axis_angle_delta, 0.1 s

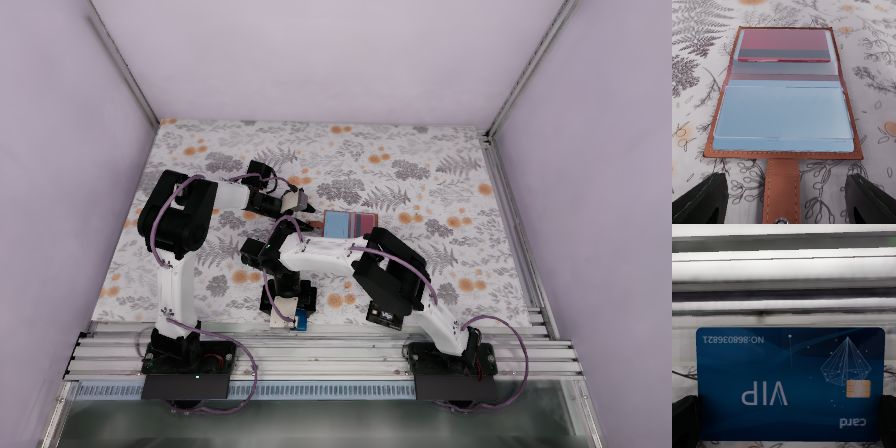R 107 84 14, -35 0 -94, 2 100 0, 84. L 365 43 37, -5 -89 -45, -100 5 1, 58. Camera -110 4 850, 49 -4 -87, 0 -100 4

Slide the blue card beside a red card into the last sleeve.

right position: 0.2 -0.1 2.7; rotation: -0.11 0.99 -0.07 4.3; gripper: 8.0
left position: 0.0 0.0 0.0; gripper: 5.8
